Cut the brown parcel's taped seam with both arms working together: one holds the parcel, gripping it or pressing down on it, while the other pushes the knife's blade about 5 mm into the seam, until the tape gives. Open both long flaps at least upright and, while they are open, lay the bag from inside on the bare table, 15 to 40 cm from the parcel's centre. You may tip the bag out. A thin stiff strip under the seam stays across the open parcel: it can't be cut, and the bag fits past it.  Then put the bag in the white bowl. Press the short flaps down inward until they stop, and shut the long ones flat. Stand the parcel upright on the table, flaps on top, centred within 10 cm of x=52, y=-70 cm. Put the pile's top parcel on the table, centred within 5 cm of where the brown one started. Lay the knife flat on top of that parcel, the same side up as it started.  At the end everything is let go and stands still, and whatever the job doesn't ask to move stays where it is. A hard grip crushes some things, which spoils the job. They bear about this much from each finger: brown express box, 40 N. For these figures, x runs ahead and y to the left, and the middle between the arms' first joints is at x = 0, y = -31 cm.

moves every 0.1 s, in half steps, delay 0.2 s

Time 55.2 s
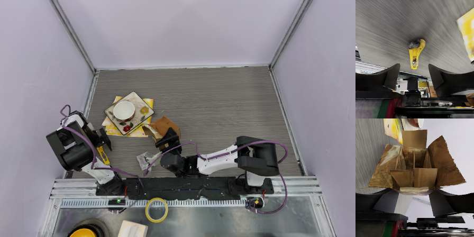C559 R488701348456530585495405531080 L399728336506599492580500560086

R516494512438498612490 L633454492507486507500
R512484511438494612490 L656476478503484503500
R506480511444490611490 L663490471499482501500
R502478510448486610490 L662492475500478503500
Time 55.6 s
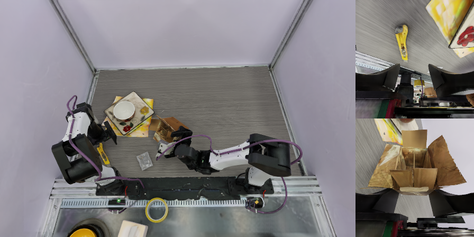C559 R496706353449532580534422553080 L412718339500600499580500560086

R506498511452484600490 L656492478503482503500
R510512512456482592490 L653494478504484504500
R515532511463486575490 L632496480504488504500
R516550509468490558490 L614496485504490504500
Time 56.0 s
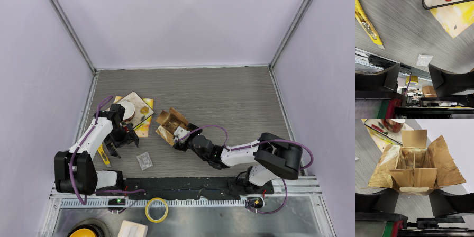C559 R503710358439527574561457567080 L439716335500600500583500555086

R503540497478488542490 L578494498504488504500
R493516490489488533490 L556490510507488504500
R487502485494488524490 L531488520510486501500
R489502482496490516490 L515488522510488501500
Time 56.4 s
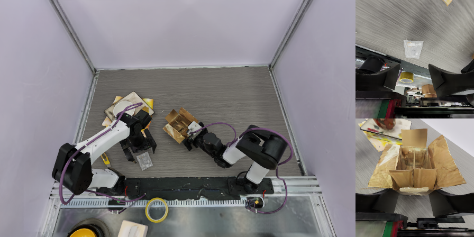C559 R508721362435526571569481570080 L456717329498600497586503552086

R494502483495490512490 L507490522510492501500
R496502483495492509490 L504490522510494501500
R499502483495492506490 L504490522510496501500
R499502483495492506490 L504490522510496501500
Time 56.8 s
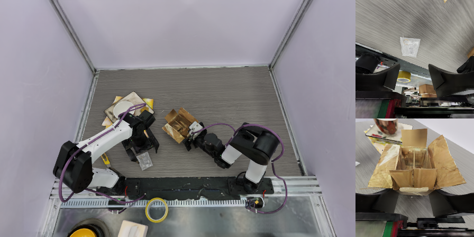C559 R507721362432523570569485571080 L458717329498600497584503555086

R499502483495492506490 L504490520509498502500
R499502483495492506490 L501494514507498501500
R499502486496494504490 L499498507
R500502492
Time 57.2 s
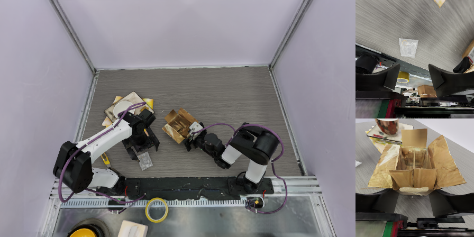C559 R507721361432523569568487572080 L459716331498600500583502556086

R500502494
hold
hold
hold
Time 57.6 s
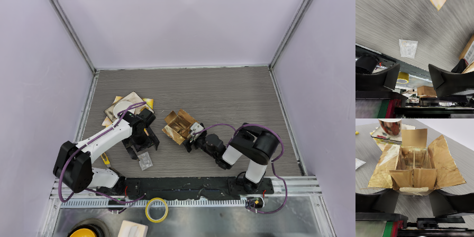C559 R507722359430522567567489574080 L459716331497600501582502557086

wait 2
L483532501503514497500
L468562503506530497500
L466580496504530498500
L473578494501522499500
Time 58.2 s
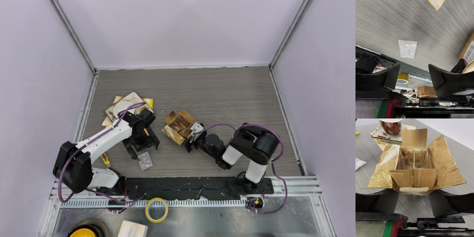C559 R507722359429522567567489574080 L458717332498600503584500555086

L487560496500516500500
L493552496497510500500
L493536496496506502500
L493526493
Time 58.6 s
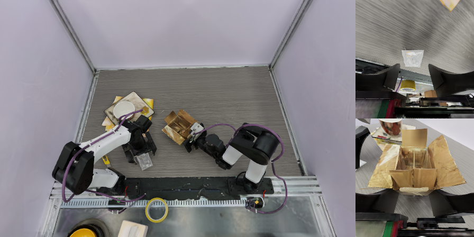C559 R507722359429522567567489574080 L454727330498600503588500547086

L494516495
L493512493
L490512491
L490512488494502503500
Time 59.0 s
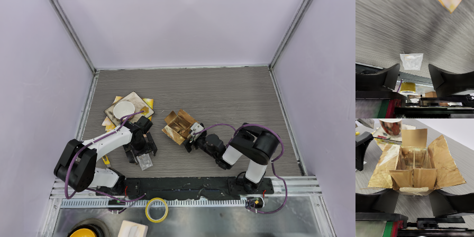C559 R507722359429522567567489574080 L454729331498600504589500546086

L491512489494502503500
L495508493
L497504497
hold
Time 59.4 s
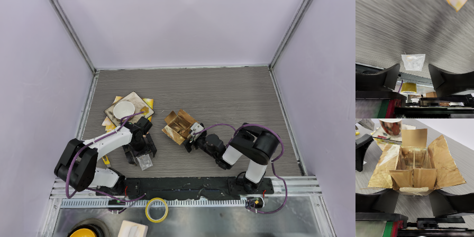C559 R507722359429522567567489574080 L453731329497600502589501545086

hold
hold
hold
L500498500500500500461
L500498500500500500461
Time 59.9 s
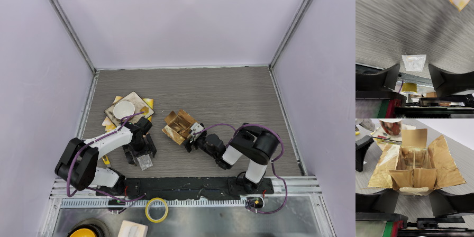C559 R507722359429522567567489574080 L453731329497600501589502545086

L500498500500500500473
hold
hold
hold
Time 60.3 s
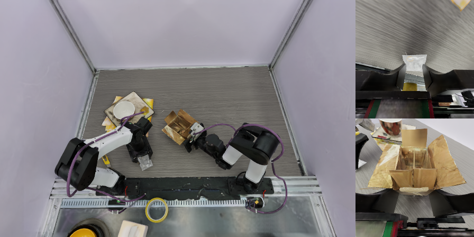C559 R507722359429522567567489574080 L453731329497600501589502545049

hold
L498498496497498500500
L495498490496498502500
L491482481492500503500
L486468474489502506500
L491430492493506502500
L498396517499512499500
L503376573505514494500
L497376606505514494500
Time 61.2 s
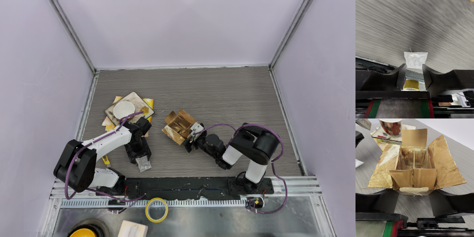C559 R507722359429522567567489574080 L452727327495600498590505544049

L480392631501514496500
L470408641500518497500
L454430648503520497500
L444446649506522497500
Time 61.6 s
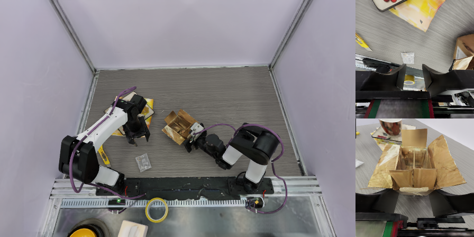C559 R507722359429522567567489574080 L451709348499600505591499542049

L425474643506520500500
L411496638506518500500
L409512620504516498500
L411516606504512498500
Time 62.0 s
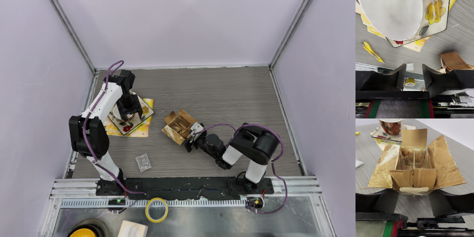C559 R507722359429522567567489574080 L441702373499600509592498539049

L437508578504512498500
L461502557506510497500
L487494532506510497500
L501490517504508496500
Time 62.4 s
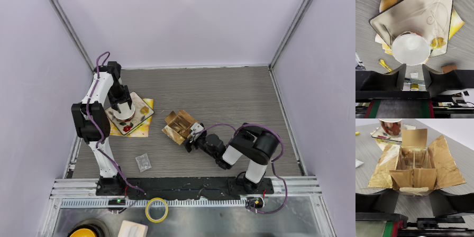C559 R507722359429522567567489574080 L426706389498600510593498537049

L505490510504506496500
L507490510504504496500
L506490511
L506490511
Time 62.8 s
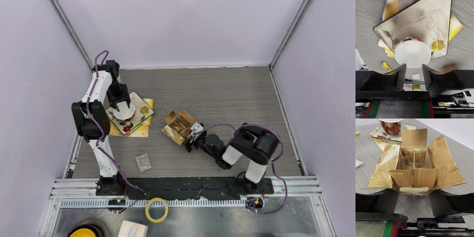C559 R507722359429522567567489574080 L425707390498599510594498534049

L506492508
L503496506
hold
hold
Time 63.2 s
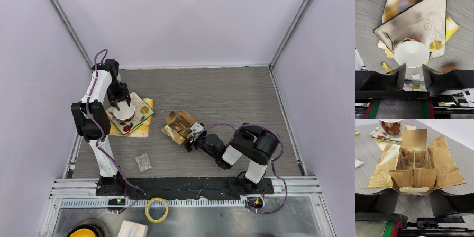C559 R507722359429522567567489574080 L425705392500599512594496533048

hold
hold
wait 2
L509496490497496500538
L518494481497492500538
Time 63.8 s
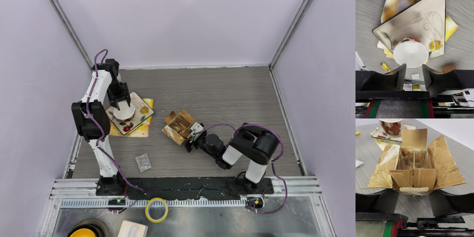C559 R507722359429522567567489574080 L426705392500599512594496533048

L542486454496488499528
L565478429496486499500
L589468392494488500500
L604456373497488500500
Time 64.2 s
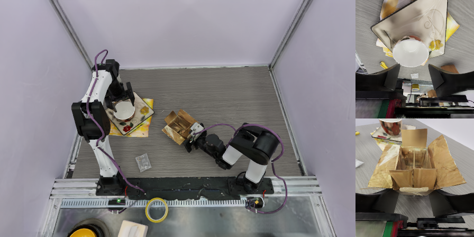C559 R507722359429522567567489574080 L427706390501600510593496536086

L596464360500486500500
L586482356500484500500
L566518352496482502500
L552546352496480502500
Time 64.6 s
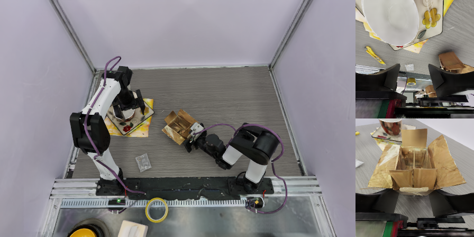C559 R507722359429522567567489574080 L443700371502600508593495536086

L535570356496482504500
L524582362499484504500
L515588386504488504500
L508592406509490502500
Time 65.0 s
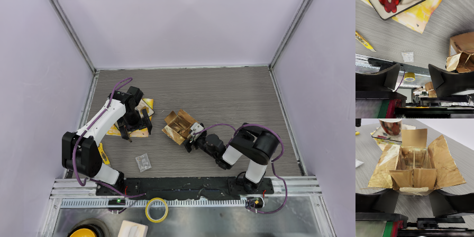C559 R507722359429522567567489574080 L452706346502600502592498540086

L502592445509492502500
L499592472507492504500
L495582493504492504500
L494574497503494506500
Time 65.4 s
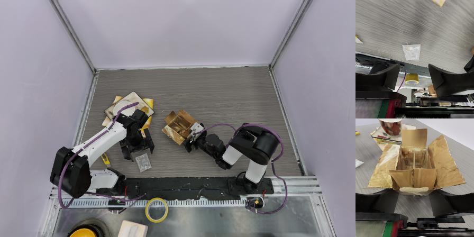C559 R507722359429522567567489574080 L453719329501600501592499540086

L491560498503496506500
L493548496503498506500
L491536495503496506500
L490528493502498507500
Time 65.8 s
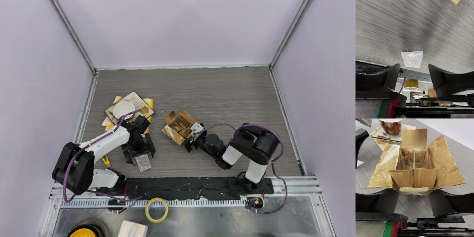C559 R507722359429522567567489574080 L453728328500600501591499542086

L488522489502498507500
L487520488499498507500
L485518486499498507500
L487516488499498507500
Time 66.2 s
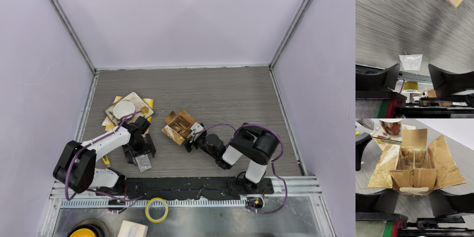C559 R507722359429522567567489574080 L453730329501600502591498542086

L488516486499498507500
L487516485499498507500
L487514488499498507500
L493508493
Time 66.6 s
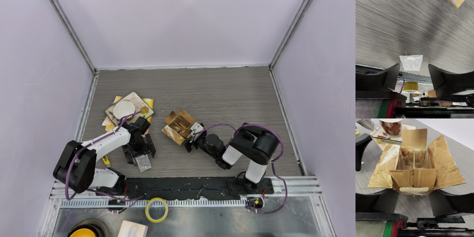C559 R507722359429522567567489574080 L453731329500600501591499542086

hold
hold
hold
hold
